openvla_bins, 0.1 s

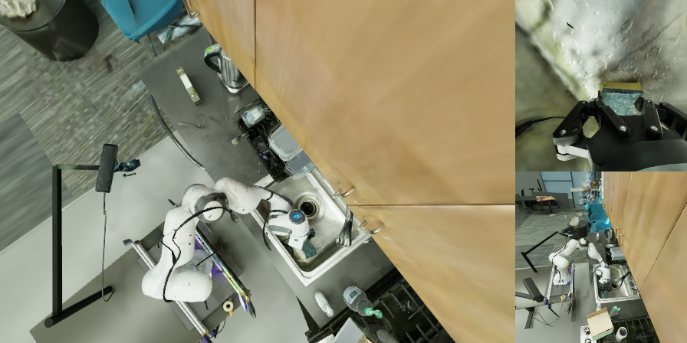R 244 378 1314, 22 54 81, 91 -42 3, 61. Camera 1367, 1 -14 -99

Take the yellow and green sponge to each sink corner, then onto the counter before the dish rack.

128 128 128 128 128 128 61
